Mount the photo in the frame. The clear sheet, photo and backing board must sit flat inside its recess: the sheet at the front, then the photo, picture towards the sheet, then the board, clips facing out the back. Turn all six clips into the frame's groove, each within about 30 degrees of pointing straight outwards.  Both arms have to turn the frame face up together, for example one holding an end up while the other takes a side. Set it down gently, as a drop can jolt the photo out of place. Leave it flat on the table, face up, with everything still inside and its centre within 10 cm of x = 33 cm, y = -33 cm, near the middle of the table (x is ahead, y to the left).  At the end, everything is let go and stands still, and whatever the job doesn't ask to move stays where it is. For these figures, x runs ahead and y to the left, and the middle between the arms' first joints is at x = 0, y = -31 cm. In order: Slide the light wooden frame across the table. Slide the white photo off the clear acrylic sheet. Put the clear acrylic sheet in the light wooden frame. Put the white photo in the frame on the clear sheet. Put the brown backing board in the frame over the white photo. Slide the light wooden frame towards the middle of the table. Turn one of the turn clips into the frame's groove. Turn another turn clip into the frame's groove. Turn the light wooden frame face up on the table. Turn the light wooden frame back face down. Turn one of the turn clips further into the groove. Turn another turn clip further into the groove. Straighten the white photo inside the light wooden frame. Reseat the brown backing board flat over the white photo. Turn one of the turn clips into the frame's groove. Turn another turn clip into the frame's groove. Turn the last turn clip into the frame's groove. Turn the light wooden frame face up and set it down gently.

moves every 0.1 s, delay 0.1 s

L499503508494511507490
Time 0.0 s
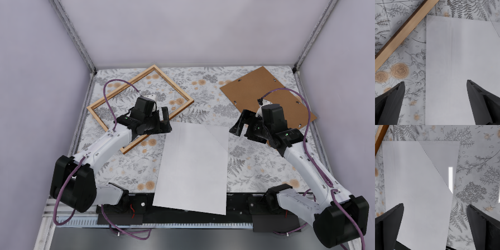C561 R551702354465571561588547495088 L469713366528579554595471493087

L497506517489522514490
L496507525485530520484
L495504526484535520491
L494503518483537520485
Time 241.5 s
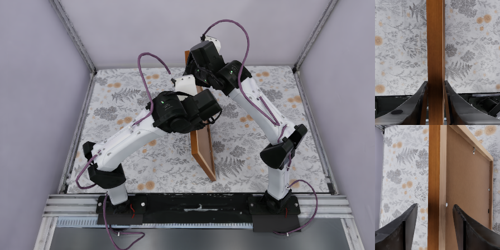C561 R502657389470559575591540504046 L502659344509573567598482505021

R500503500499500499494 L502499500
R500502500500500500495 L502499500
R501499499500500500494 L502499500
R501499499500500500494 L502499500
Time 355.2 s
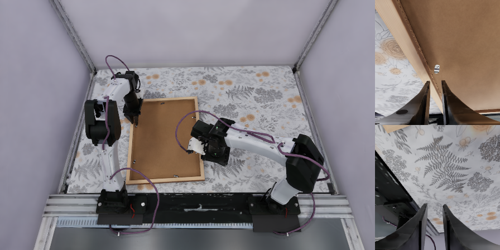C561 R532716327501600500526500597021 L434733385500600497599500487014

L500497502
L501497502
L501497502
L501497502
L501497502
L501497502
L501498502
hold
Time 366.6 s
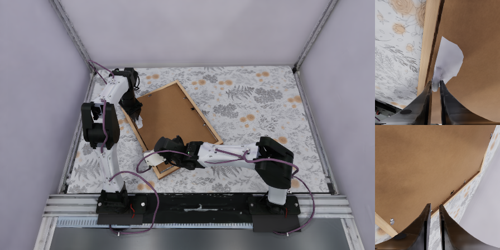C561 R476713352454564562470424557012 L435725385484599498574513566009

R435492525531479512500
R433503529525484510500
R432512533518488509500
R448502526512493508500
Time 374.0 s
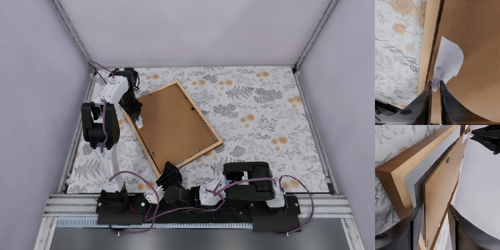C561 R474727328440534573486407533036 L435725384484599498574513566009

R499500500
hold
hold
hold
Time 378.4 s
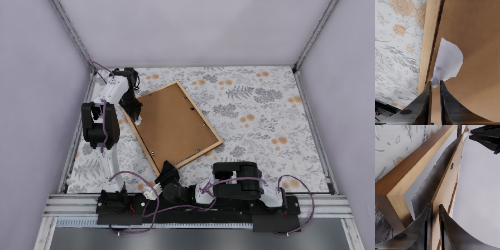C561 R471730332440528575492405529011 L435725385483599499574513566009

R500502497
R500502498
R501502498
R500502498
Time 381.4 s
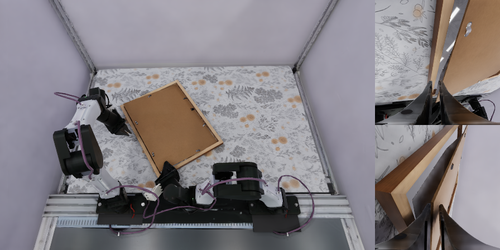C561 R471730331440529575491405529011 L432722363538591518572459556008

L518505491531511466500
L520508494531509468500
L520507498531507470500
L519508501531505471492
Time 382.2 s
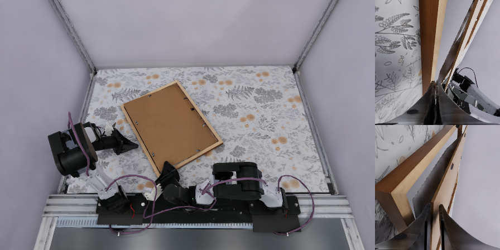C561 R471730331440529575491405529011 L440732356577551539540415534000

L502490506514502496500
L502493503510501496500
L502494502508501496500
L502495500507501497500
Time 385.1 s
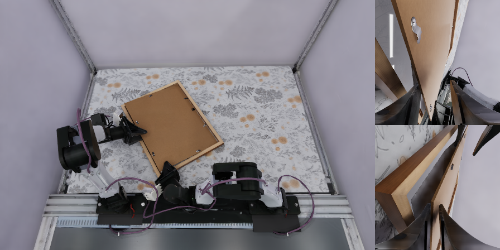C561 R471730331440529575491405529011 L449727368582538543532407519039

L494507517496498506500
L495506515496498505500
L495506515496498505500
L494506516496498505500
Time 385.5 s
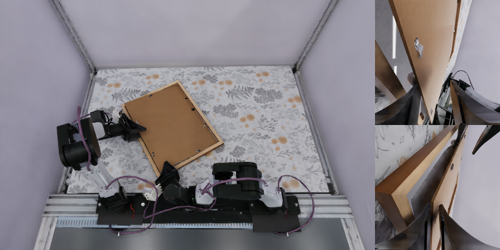C561 R471730331440529575491405529011 L448727371581540543534408520039

L494506517496498505500
L494506515496498505500
L496506512497498505500
L496506510498498505500
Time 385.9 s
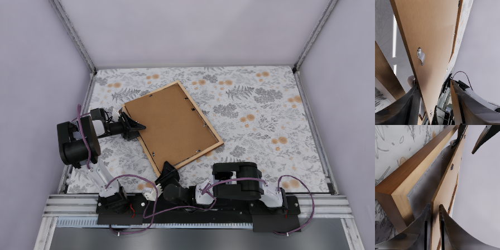C561 R471730331440529575491405529011 L447727373581541542534409522039

L496506510499498505500
L496506510499498505500
L496506510499498505500
L496505510499498505500
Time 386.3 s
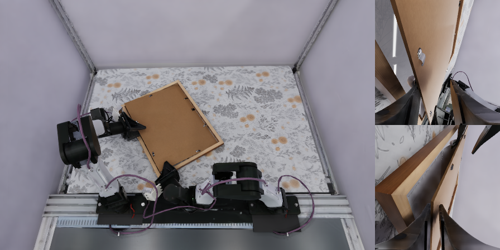C561 R471730331440529575491405529011 L447728373581542542535409523039

L496505509499498504500
L496504507500499504500
L495503506501499503500
L496503505502499503500
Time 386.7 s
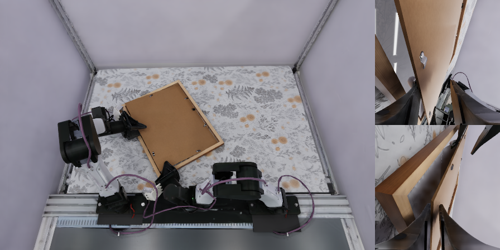C561 R472730331440529575490405529011 L448728374580544541536410525039

L496502504502499502500
L497501504503499502500
L497501504503499502500
L497501503503499502500
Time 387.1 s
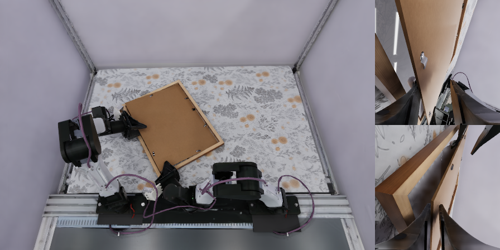C561 R471730331440529575490405529011 L448728374580544541536410525039

L497501503
hold
R501498501 L500500496
R502498503 L501499495498501498500
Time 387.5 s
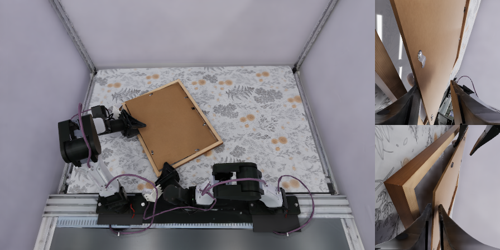C561 R471731330439529574490405529010 L447729377578545544539411522039

R502499503 L502499495498501498500
R502499503 L502499495498501498500
R501497504 L501497495498501497500
R501495504 L501494496499502495500
R500494505 L501492496500503494500
R500493506 L502490496501504493500
R499493506 L504491496501504494500
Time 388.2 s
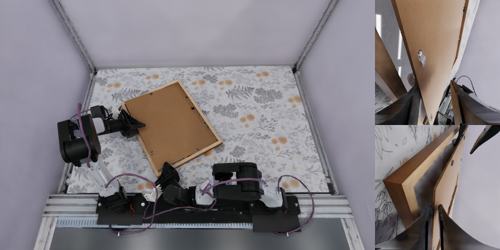C561 R471730330440529574490405529009 L446729377578544544538410522039

R499493505 L505491496501504494500
R499494504 L506491499501503493505
R498494504 L506492502501503493505
R499494505 L507492504502503492506
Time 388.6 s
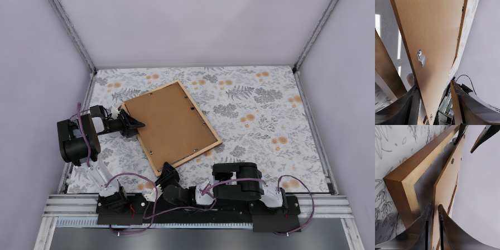C561 R471730330440529574490405529009 L445728377579543543537410521043

R499493505 L507492506502503492500
R498494503 L506492505502503493500
R498494502 L506492504502502494500
R498495501 L507493503500502498500
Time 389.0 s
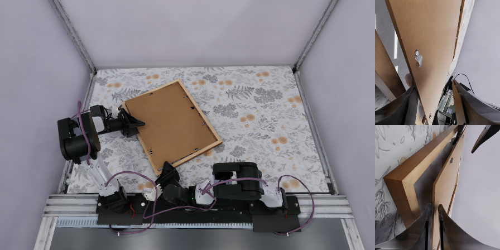C561 R471730331440529575489405529009 L446728378581541543535409521045

R498495500 L507495502498502502500
R498496500 L508496502496502505500
R498497500 L508497502495502508500
R499498500 L508499500494502510500
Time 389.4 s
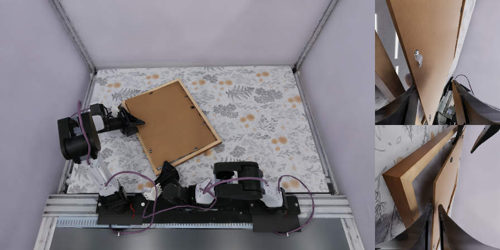C561 R471729331440529575490405529009 L445728380579544543538410523045

L508499498493501511500
L507500496493501512500
L507501495492501512500
L507502495492501512500
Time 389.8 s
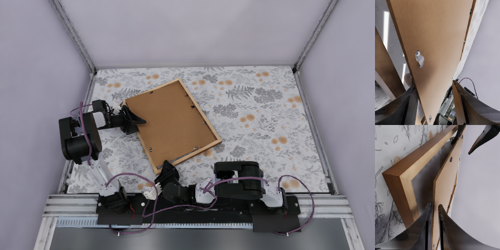C561 R471729332440529575490405529009 L446729380574554540546416527045

L506502494491501512500
L506503494491501513500
L506503493491501513500
L506502492492501510500
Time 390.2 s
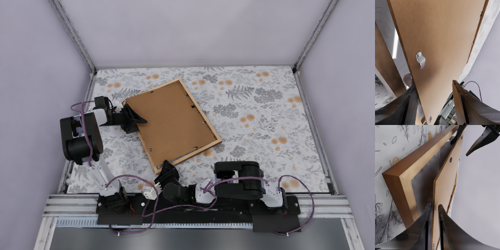C561 R471728332440529575491405529009 L446730381568563537555422531045

L505501492494501506500
L505501492495501504500
L505500492496501502500
L505500492496501502500
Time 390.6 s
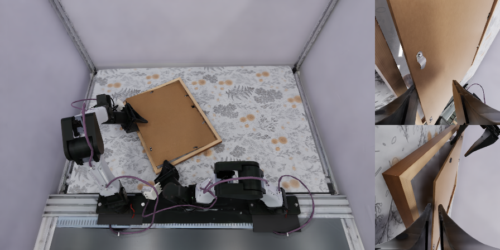C561 R471728332440529575491405529009 L446730381565567535559426532045

L505500492496501501500
L505499493497501500500
L504498494497501499500
L504498495
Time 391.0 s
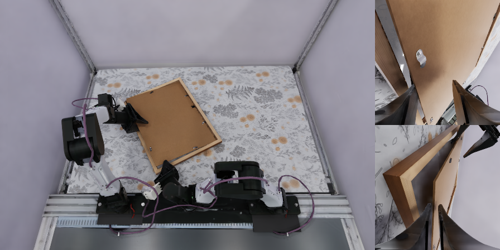C561 R471728332440529574491405529009 L446731380563570534561428534045

L503498497
L502498500
L502498501
L501498502
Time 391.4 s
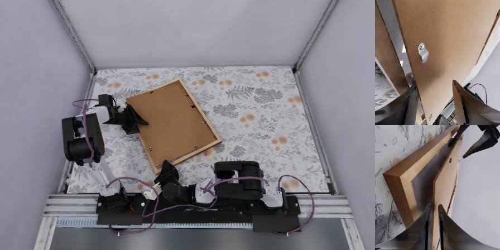C561 R471728332440529574491405529009 L447731378563571532561429535045

L501498502
L501498502
L501498502
L501498502
L501498502
L501498502
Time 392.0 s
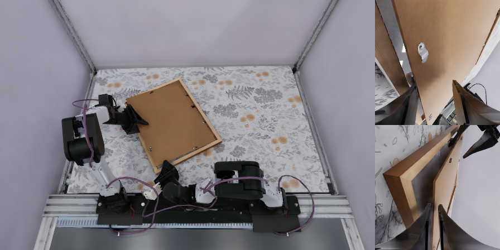C561 R471728332440529574491405529009 L447731378564570532561429535045

L501498502
L500499502
L500499502
hold
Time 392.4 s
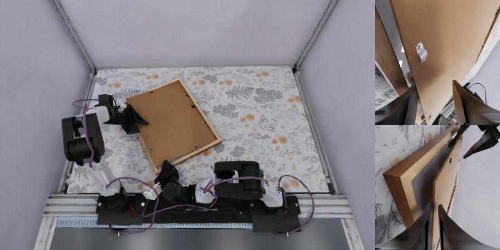C561 R471728332440529575491405529009 L447730379564570532560428535045

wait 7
R500502501500501500505
R501502502500502500505
R501502504501502500512
R501504505501503499509
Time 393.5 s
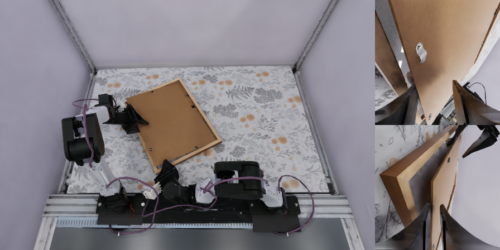C561 R471727332440527576493404529019 L447730379564569532560428535046

R499505508502503500506
R495509509
R493510510502501499500
R491510512502500499500
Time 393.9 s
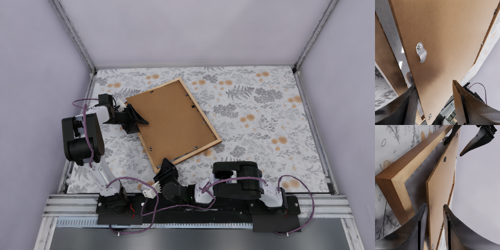C561 R470727334441524577496404527023 L447730379564569532560428534046

R493509508
R495508505501499497500
R496507501501498497491
R497508500501498497491
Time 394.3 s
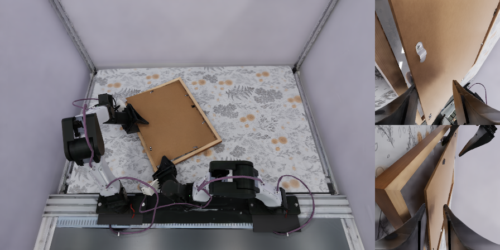C561 R469728336442523578497403526021 L447730379564569533561428534046

R497508499501498497486
R497506499501498498492 L500501498
R497505499500499498495 L500501498
R497503499 L500502497
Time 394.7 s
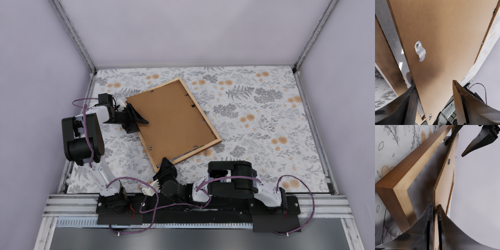C561 R469729336442523578496403525007 L447730379565569533560428533046

R497503499 L500500497501500495500
R497503499 L500498497504502490500
R497503500500499499507 L501496497507502485500
R498504499 L502495496508503481500
R499504499 L502495495509502480500
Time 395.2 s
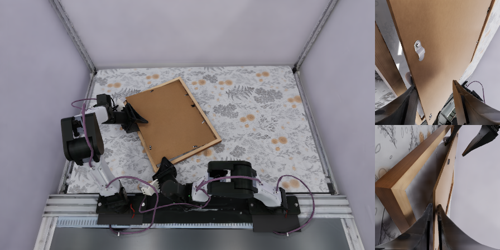C561 R469729336443522579496403525007 L447729380570562536554422530046

R499503499 L503494494510503479500
R500503499 L503493494511502479500
R500502499 L503492494511502479500
R500502499 L502492494511502479500
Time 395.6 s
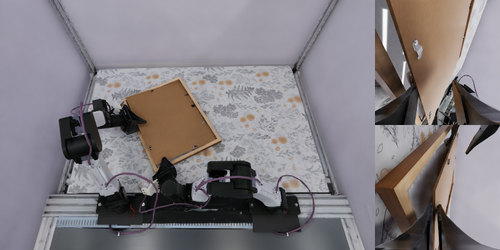C561 R469729336443523579496403525007 L447728380580544540539410521046

L502491495510502479500
L502492495507502483500
L502493495504502488500
L502494495502501492500
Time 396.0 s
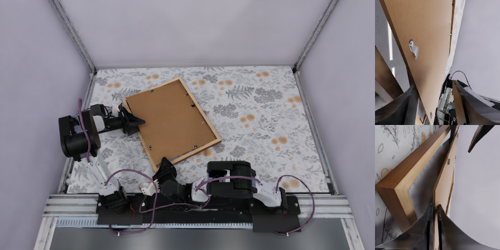C561 R469729336443523579496403525007 L447727380585532542529405514046

L502495494501501493500
L502495494500501494500
L502495494500501494500
L502496494499501495500
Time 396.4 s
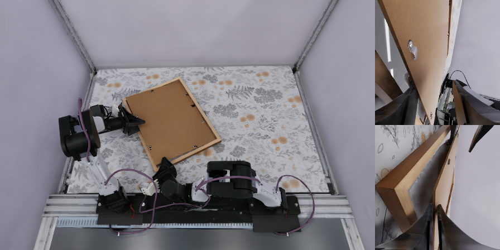C561 R469729336442523579496403525007 L446726380585530543527405513046

L502497495499501495500
L503498495498501496500
L503499497498501497500
L502499497
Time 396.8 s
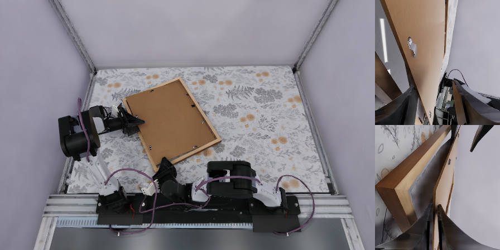C561 R469729336442523578496403525007 L447726379586527543524404513046

L502499498
L502500498
L502500499
hold
L502502502499501501500
R501501499 L502505506
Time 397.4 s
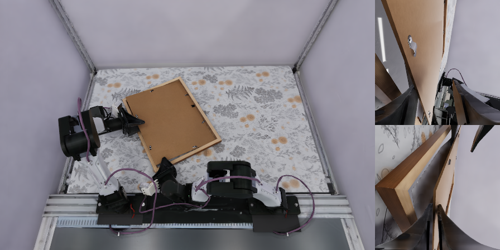C561 R469729336442523578496403525007 L447726379587527542523404513046

R502501498 L503506511498501503500
R502501498 L505506516499500505500
R501499498 L503504517500500506500
R501499498 L501502515502499506500
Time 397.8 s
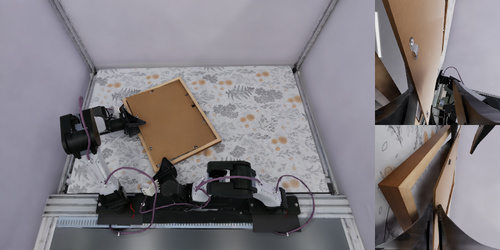C561 R469730336442524578495403525007 L449727379588526539521404517046

R500498498 L498502515503498507500
R500498498 L498503514501498511500
R500499498 L498504515499498515500
R500498498 L498505515497498519505
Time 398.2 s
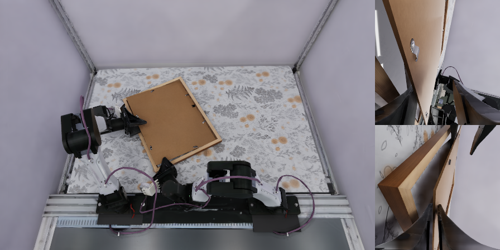C561 R470730336443524579494403525007 L449727379588528539522404519046

R499498498 L498505514497499521505
R499498498 L496506513498499524500
R498497498 L495506513499499525500
R498497498 L494507512499499526500
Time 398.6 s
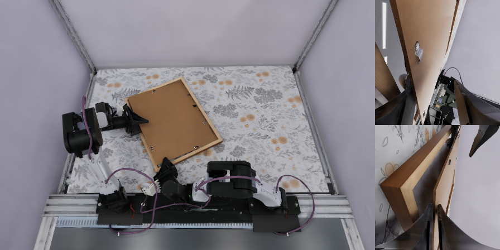C561 R470731336443524579494403525007 L450729380585540535531409527051

R498497498 L493507512499499526500
R497497498 L492508512499499527500
R497497498 L492509511499499527500
R497497498 L491509511499500527500
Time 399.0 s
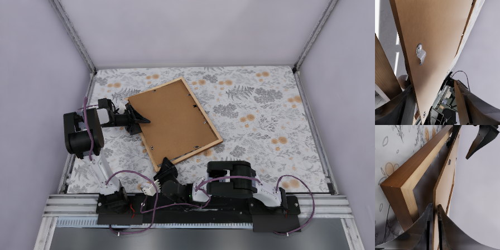C561 R470731336443524579494403525007 L451730380578554530545417533051

R497497498 L490510511499500527500
R497497498 L490508511500500523500
R497497498 L489507510502499520500
R497497498 L489505510504499517500
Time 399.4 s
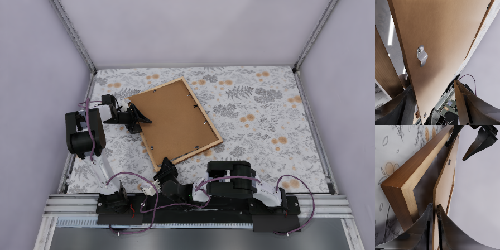C561 R470731336444524579494403525007 L451732380573562527552423536051

R497497498 L489505510505499515500
R497497499 L489505511505499514500
R498497499 L489504511505499514500
R498497499 L489504511505499513500
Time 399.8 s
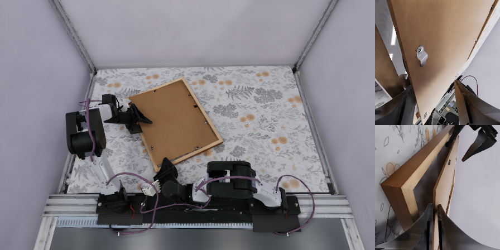C561 R470731336443524579494403525007 L451732380571565527555425536051

R498497499 L489504511505499512500
R498498499 L489504511505499509500
R498498499 L489504510505499508500
R498498499 L489503510505499506500
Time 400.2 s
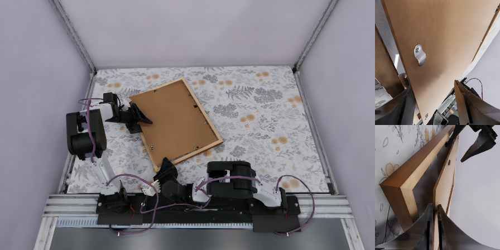C561 R470730336443524579494403525007 L451732380568568526559428535051

R499498499 L492503510505499505500
R499498500 L493502509504499504500
L494502508504499503500
L495502506503499502500
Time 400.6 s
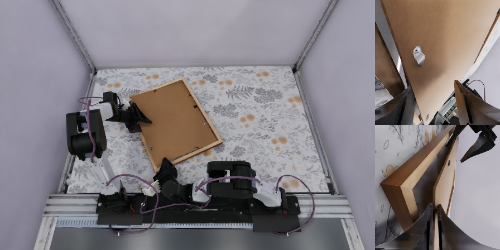C561 R470730336442524578495403525007 L450732381566570527561429534051

R500498500 L496502505503499501500
L497502503
L498502502
L498502500
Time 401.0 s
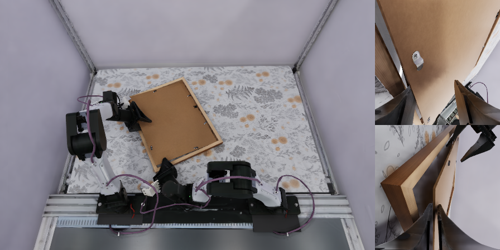C561 R469730336442524578495403525007 L449732383565570530562428532051

L500502497
L501502495
L502502494496500499500
R501499502 L502502493496500499500
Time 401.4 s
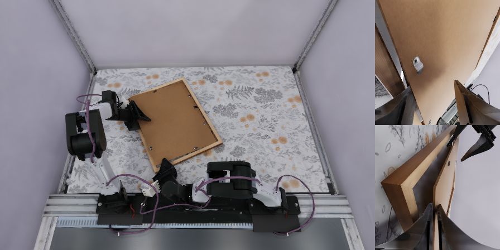C561 R469730335442524578495403525007 L449732384565569532562428530051

R501499502 L502502493496500499500
R501499502 L502502493496500499500
R501499502 L504501494496501499509
R501499502 L505501494497501498509
R501499502 L506500495497502498515
R502499503 L506500496497502498510
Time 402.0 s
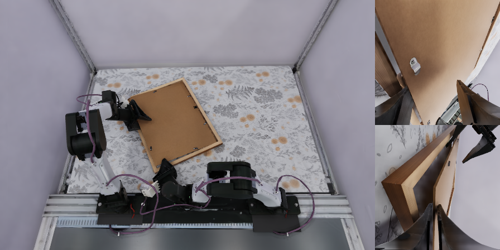C561 R469730335442524578494403525007 L449731384566568532562427530060

R502498503 L506500496497502498516
R502499503 L506501496497503499510
R502498503 L507501496497503499515
R502499503 L507502496497503499510
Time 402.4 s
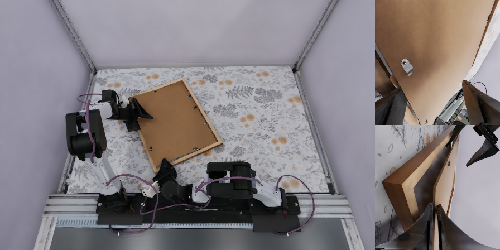C561 R469731335441524577494403525007 L450730385567567532561426528079

R502498503 L506505496497503499508
R502499503 L505508495496502499500
R501498502500501500490 L504510495497502499500
R501499502 L504512495497502499500
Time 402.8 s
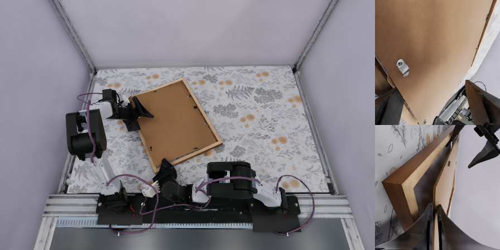C561 R469731335441524577494403525007 L451730385567567532561426528082

R501499502 L505511495497502499500
R501499502 L505511495497502499500
R502495502502501503495 L504511495497502499500
R502492503504501505495 L504511495497502499500
R503489503506501507495 L505511495496502499500
R503487503507501509495 L504511495497502499500
